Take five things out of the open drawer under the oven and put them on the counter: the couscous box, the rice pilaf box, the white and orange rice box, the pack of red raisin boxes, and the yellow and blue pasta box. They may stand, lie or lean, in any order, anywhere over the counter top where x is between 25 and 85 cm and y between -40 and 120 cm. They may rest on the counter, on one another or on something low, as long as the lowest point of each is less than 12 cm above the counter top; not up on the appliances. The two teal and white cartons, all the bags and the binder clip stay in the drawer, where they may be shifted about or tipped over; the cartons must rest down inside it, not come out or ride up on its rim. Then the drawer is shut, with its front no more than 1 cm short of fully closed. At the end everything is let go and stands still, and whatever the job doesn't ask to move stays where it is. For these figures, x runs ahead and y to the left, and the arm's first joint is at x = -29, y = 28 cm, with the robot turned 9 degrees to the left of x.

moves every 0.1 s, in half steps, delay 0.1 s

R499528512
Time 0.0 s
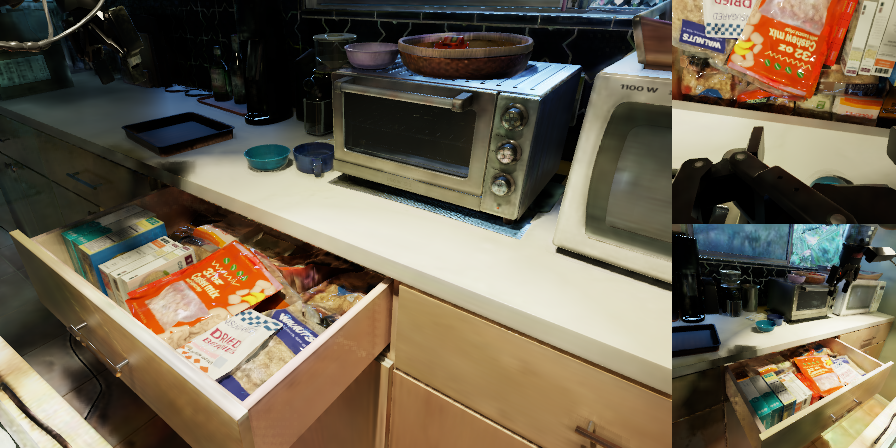C529 R415539434520598508418512556088e360472315

R500554523501502502500
R498578535501502502493
R498592543503504503493
R497584541503504503494
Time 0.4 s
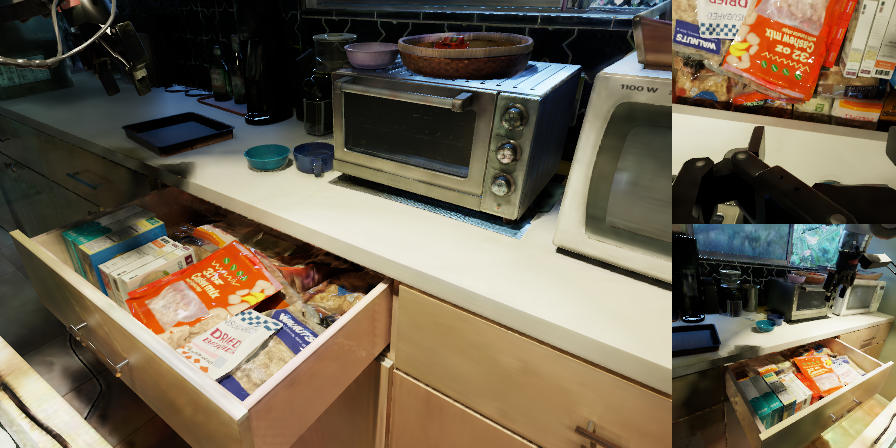C529 R415546436519598508418512556084e362471317

R497584541503504503500
R497582541503506503500
R498574537504506501500
R500576537504504501492
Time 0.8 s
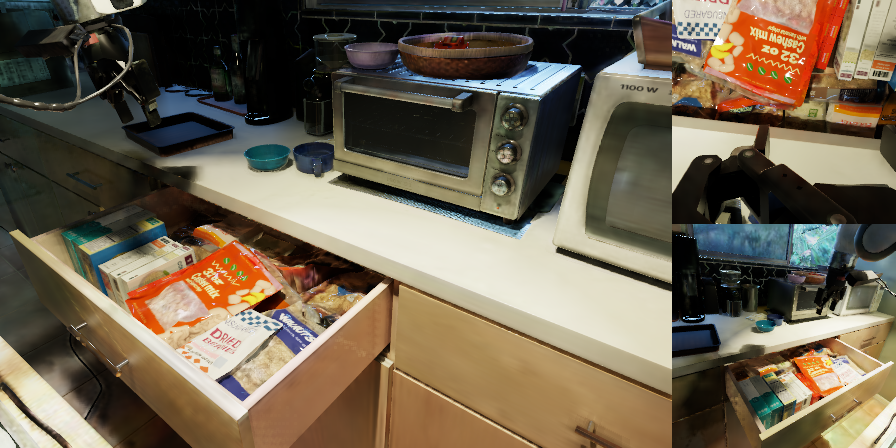C529 R414558441517598508418510557081e366469324

R503580538504504501492
R506574535504504499493
R508578538502506499500
R508582538502506499500
